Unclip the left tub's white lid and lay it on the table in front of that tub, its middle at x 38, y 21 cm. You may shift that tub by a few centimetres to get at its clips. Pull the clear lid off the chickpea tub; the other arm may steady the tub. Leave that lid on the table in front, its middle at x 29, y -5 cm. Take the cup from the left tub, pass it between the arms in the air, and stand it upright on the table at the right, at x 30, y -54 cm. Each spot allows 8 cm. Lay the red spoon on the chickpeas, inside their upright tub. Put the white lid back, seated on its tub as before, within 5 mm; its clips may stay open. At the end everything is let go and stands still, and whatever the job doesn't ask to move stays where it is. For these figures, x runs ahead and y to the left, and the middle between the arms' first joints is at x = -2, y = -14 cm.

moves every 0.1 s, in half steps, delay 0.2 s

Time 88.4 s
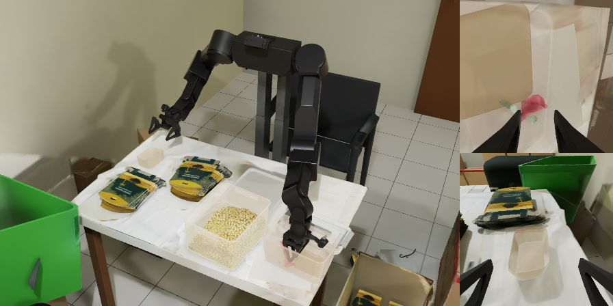C534 R419789707447531421417500555099e460741812 L554806539485594468450465420037e579752622

R507494501
R507494501
R507494501
R505496502
R504498503
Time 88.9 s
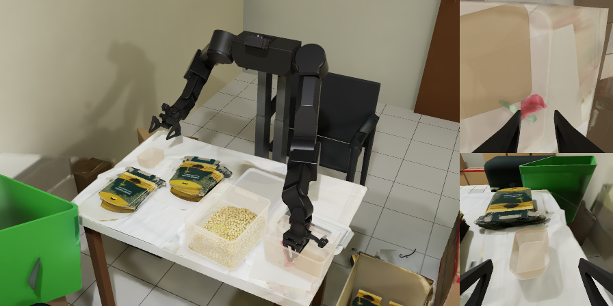C534 R419788707448531420416500554099e460740813 L554806539485594468450465421037e579752622

hold
hold
hold
hold
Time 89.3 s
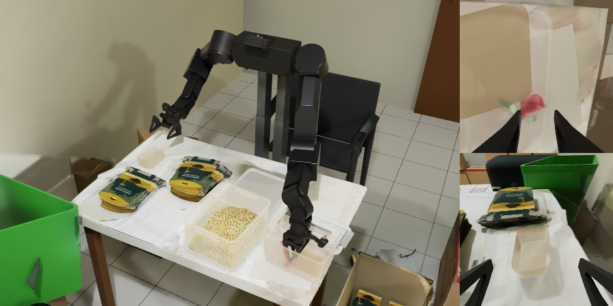C534 R420788707449531420416500554099e459739813 L554806539485594468450465421037e579752622

L502514499
L502522499
L500530504
L499528507
L497522506
L493514504
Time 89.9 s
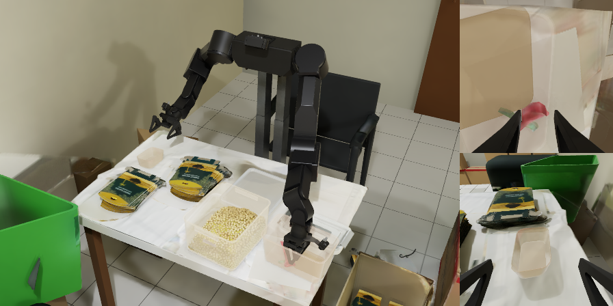C534 R420788707449531420416500554099e459739813 L555809538486593468450465421037e579752622

L493516504
L494516501
L496516505
L496516509
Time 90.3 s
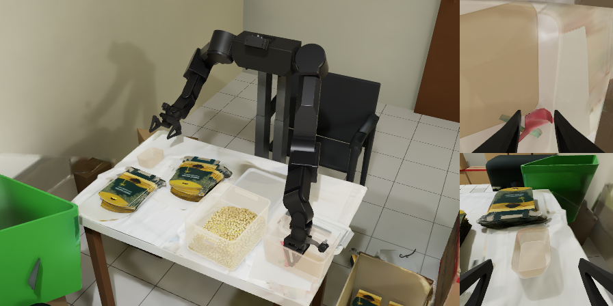C534 R420788707449531420416500554099e459739813 L555811537485593467450464421037e579752622

L496514509
L496514509
L497514511
L497514511
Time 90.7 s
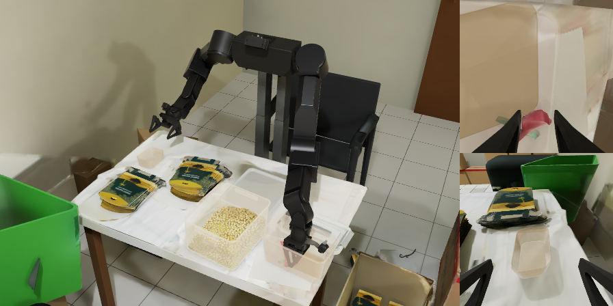C534 R420788707449531420416500554099e459739813 L555811537485593466450464421037e579752622

L496514509
L497514508
L497512511
L498512510
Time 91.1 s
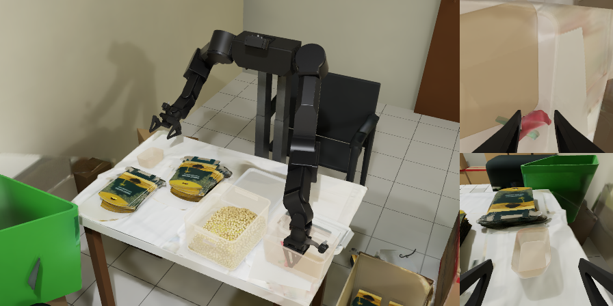C534 R420788707449531420416500554099e459739813 L555811537485593467451464421037e579751622

L498512510
L498512510
L498512510
L498512510
L497512508
L497510508
L498512510503500501494
L497510508501500502494
L500510509502500499488
L499510507502500499488
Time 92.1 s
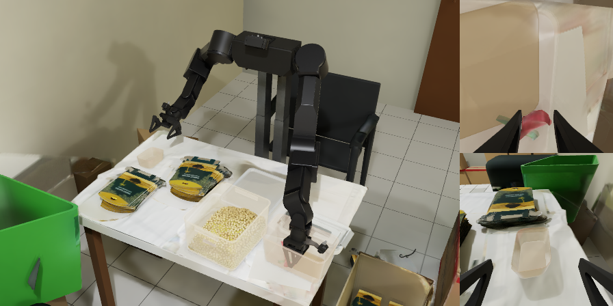C534 R420788707449531420416500554099e459739813 L554811537485593467451464421032e579751622

L498508505500500500488
L499508507502500499494
L499508507502500499494
L498508505500502500494
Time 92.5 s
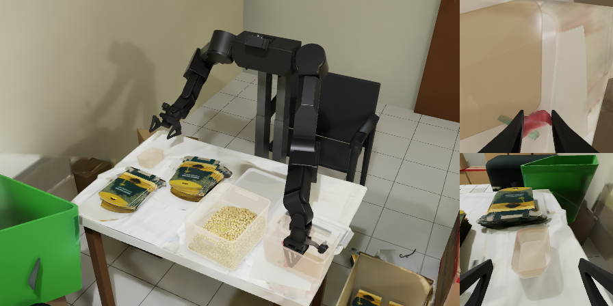C534 R420788707449531420416500554099e459739813 L554811537485593467451464421031e579752622

L498508505500502500504
L501510506
L501510506
L502508508
L502510508
L501508506
L501508506
L501508506
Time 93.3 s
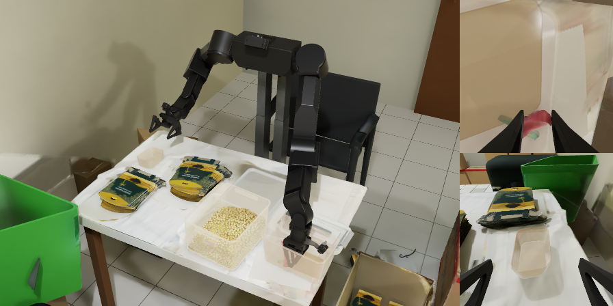C534 R420788707449531420416500554099e459739813 L554811537484593466451463421031e579752622

L501508506
L501508506
L501508506
L501508506
L501500502
L502492499
L502482495498500501500
L504474486
L506458481491500500500
L507444474489500501500
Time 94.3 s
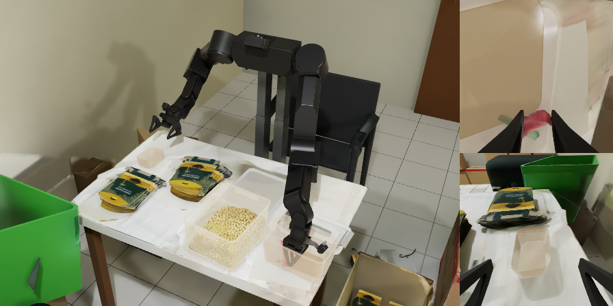C534 R420788707449531420416500554099e459739813 L554811538482593468451464421031e579752622

L509424466485500501500
L511404460481498503500
L517386455477498503500
L521384458477498503500
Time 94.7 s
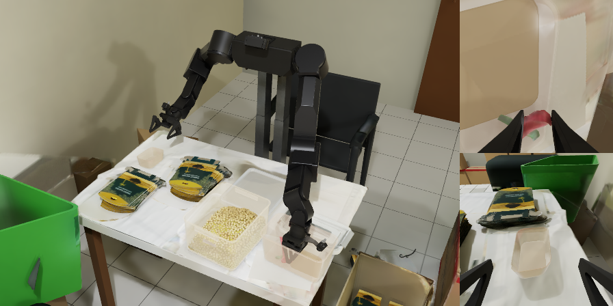C534 R420788707449531420416500554099e459739813 L552806539479592468453462421031e580753623

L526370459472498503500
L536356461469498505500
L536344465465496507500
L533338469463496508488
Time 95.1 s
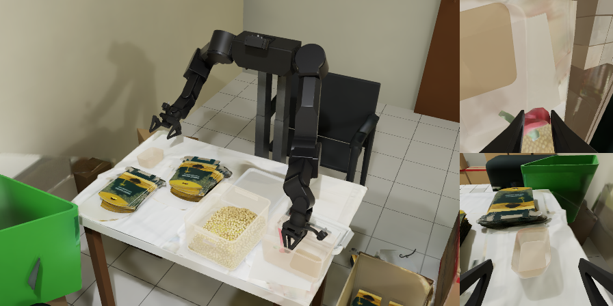C534 R420788707449531420416500554099e459739813 L550790537472588461455452424024e582754623

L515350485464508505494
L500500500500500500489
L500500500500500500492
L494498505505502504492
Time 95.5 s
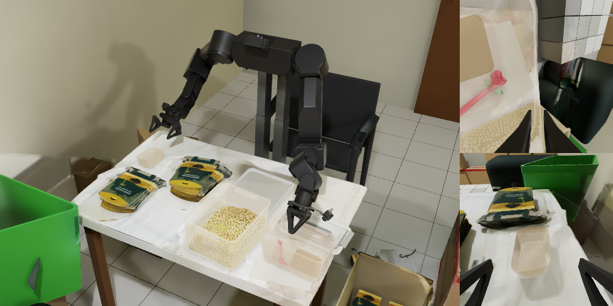C534 R420788707449531420416500554099e459739813 L552773535469581450456441432012e585754624

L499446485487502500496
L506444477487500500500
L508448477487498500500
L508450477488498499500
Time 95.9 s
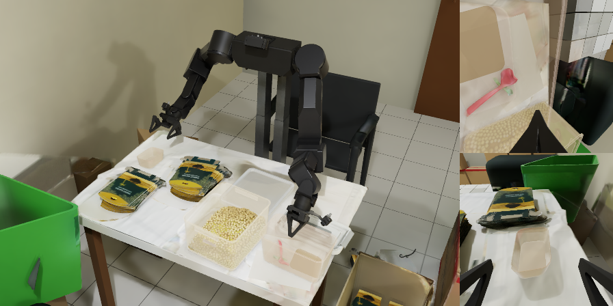C534 R420788707449531420416500554099e459739813 L551780539466584457457446428000e585755625

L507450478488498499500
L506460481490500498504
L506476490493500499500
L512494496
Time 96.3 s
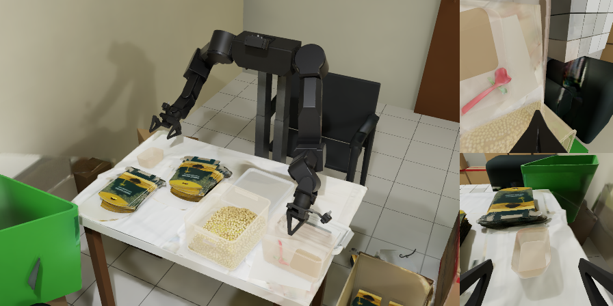C534 R420788707449531420416500554099e459739813 L549774537465581454457442430000e585754624

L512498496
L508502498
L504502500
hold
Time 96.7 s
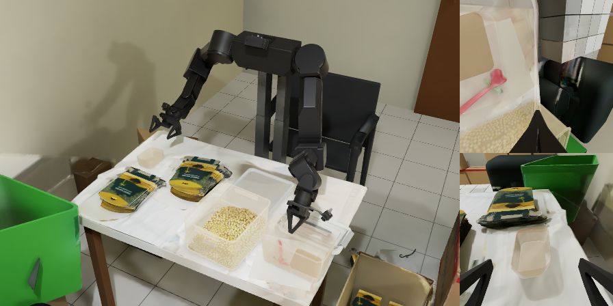C534 R420788707449531420416500554099e459739813 L550773537466581452457441431000e585754624

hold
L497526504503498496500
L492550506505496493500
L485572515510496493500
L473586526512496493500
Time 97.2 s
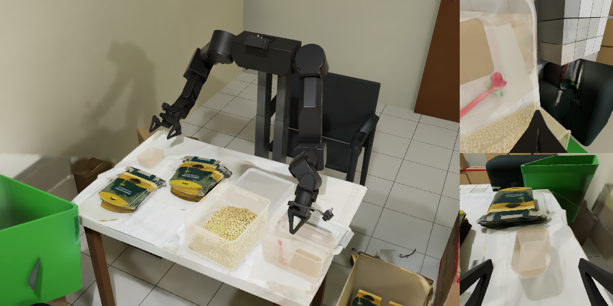C534 R420788707449531420416500554099e459739813 L553774535470581450457442431000e584755624

L467588528512498493500
L468584526512498493500
L477576521511498494500
L477572521512498496500
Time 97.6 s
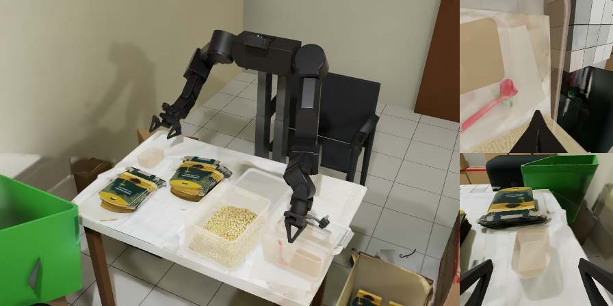C534 R420788707449531420416500554099e459739813 L550787537477585453456448427000e581757626

L481554519511498499500
L480548517510502502500
L480542513507502501500
L482542514509500500500
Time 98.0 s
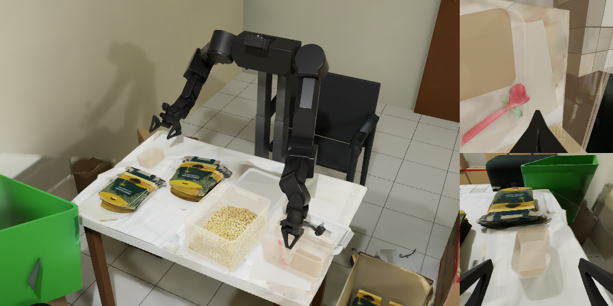C534 R420788707449531420416500554099e459739813 L549795538480587455455451425000e578758628

L476530515508502503500
L474524511506502503500
L477520508
L475522509
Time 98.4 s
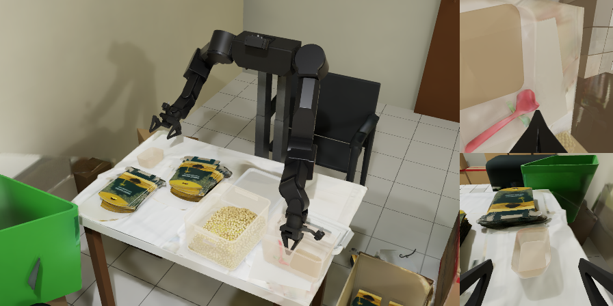C534 R420788707449531420416500554099e459739813 L550801539482589458455454423000e577758628

L473520509504502503500
L475522509505502502500
L475518509505502502500
L474510507505502504500
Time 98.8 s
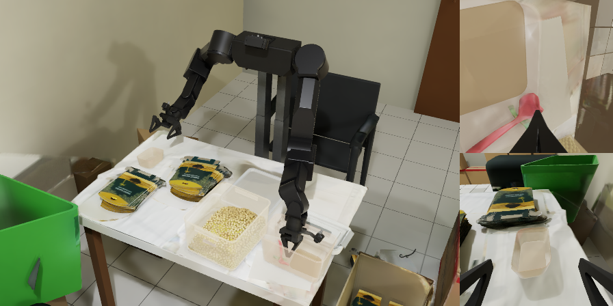C534 R420788707449531420416500554099e459739813 L550804539483589458454456423000e577759628

L473502505
L475500504
L475500504
L475500504
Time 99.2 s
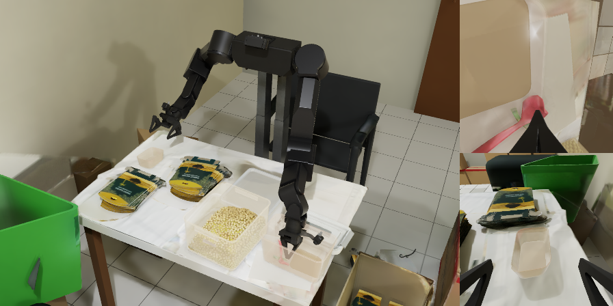C534 R420788707449531420416500554099e459739813 L550806540483590459454456422000e576758628

L480500504
L490500503
hold
hold
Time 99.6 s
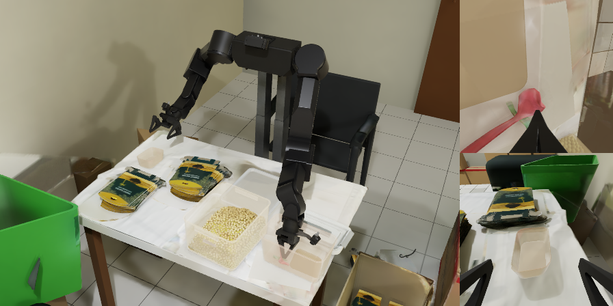C534 R420788707449531420416500554099e459739813 L547806540481590460454456423000e575758628

hold
L500510500
L497518499
L496524502
L492524502
L492520502
